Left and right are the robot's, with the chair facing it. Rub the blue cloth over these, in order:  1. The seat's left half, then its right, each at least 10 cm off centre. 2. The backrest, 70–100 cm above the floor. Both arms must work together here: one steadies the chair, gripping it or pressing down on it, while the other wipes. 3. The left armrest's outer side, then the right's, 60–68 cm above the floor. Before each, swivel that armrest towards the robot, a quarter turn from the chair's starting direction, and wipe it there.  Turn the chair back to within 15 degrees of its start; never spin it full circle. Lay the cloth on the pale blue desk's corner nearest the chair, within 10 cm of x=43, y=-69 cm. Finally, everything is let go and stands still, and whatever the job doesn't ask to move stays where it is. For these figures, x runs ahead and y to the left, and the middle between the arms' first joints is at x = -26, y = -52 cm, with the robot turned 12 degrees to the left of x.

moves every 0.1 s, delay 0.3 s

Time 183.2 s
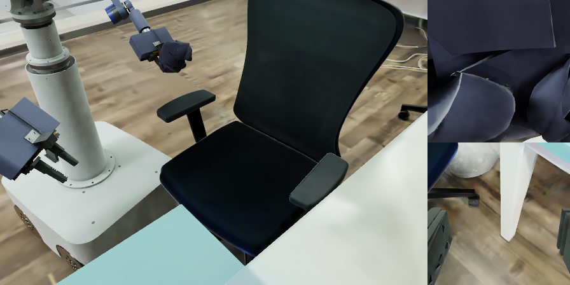C540 R424626369571570490486499401041e313552316 L456649529553556437423500436032e364545601

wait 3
L501502500e500502500
L505505498501498501490e501507500
L511508497502496502490e502513499
L517511496502494502490e503519498
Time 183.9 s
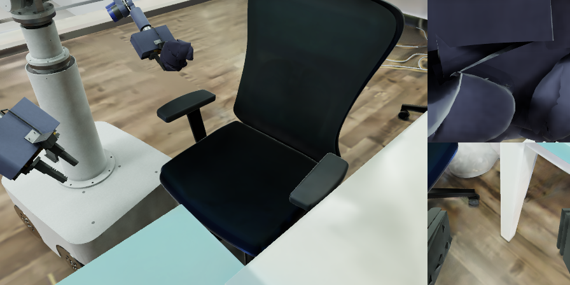C540 R424626369571570490486499401041e313552316 L457649529553557437423501436032e365544603

L523513495503492502490e504526498
L528513494503491502490e506530497
L533512494503489501490e508535495
L537510495504487501490e509537492
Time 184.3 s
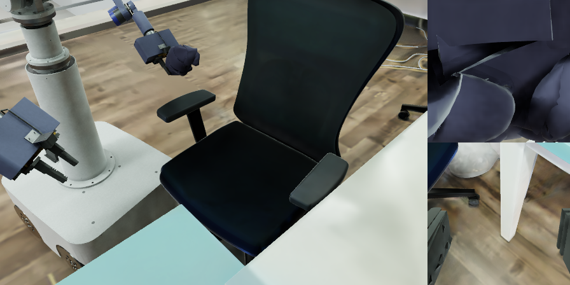C540 R424626369571570490486499401041e313552316 L463654528556562445430500429032e366553602

L540507496504486500490e512539492
L541503496501484500490e514541491
L542498498502483499490e516541489
L542493500502482499490e518540487
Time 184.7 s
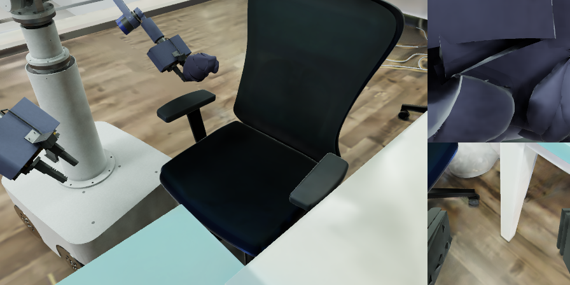C540 R424626369571570490486499401041e313552316 L477659527563565458442503418033e369565600

L540489501501481498490e519539486
L537485503499481497490e520536485
L534483505499481496490e521533485
L530481505498482496490e521531485
